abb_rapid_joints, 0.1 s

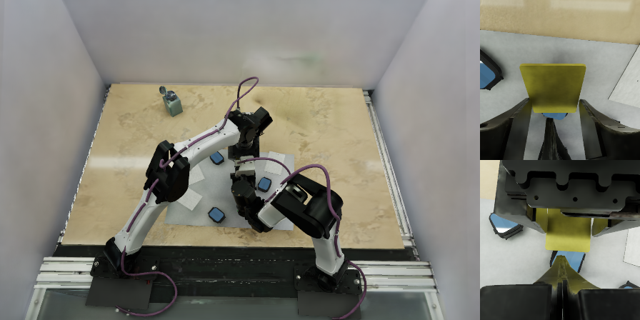R joints 55 114 37 61 45 12, 337 -25 45, 96 15 -22, 16 -99 0, 0. L joints -43 139 126 -62 -15 -45, 385 -29 55, 35 2 -94, 7 -100 0, 53. Camera -156 -34 966, 50 1 -86, 6 -100 2
T_ROB_R: MoveAbsJ [54.7,114.1,37.0,60.7,44.6,11.6], vmax, fine, tool0;
T_ROB_R: g_MoveTo 0.0;
T_ROB_L: MoveAbsJ [-43.1,138.9,126.0,-62.2,-15.3,-44.9], vmax, fine, tool0;
T_ROB_L: g_MoveTo 53.4;

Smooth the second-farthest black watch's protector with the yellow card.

T_ROB_R: MoveAbsJ [54.6,113.9,36.8,61.5,45.5,11.3], vmax, fine, tool0;
T_ROB_L: MoveAbsJ [-43.1,138.3,125.6,-61.9,-15.3,-45.0], vmax, fine, tool0;
T_ROB_L: g_MoveTo 12.6;
